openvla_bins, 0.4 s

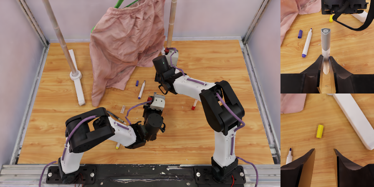R 114 -88 1095, 5 -37 93, 99 15 0, 34. L 58 37 1002, 15 -79 60, 98 18 0, 12. Camera 979, -3 -50 -86

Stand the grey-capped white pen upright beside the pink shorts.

120 123 139 123 141 138 101 129 132 136 134 131 116 0
